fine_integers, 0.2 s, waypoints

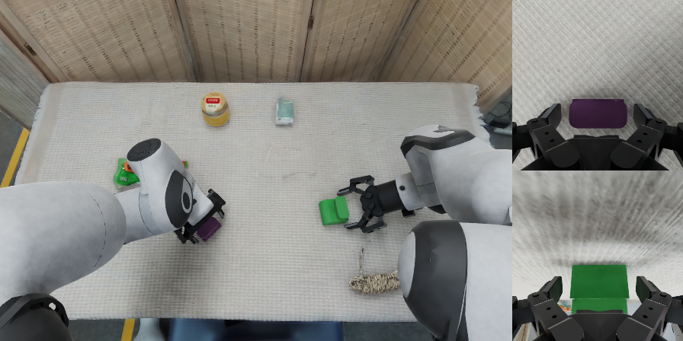R 473 -234 24, -10 78 -62, -99 -13 0, 85. L 418 131 27, -24 -25 -94, -74 68 1, 85. Camera 228 -7 866, 39 2 -92, 2 -100 -1
47250,-23373,2409,-18046,15899,8778,8461,41823,13104,2680,11319,-25738,1934,8459

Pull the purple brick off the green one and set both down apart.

47250,-23371,2409,-18034,15904,8778,8454,41671,13181,2604,11309,-25796,1946,8479
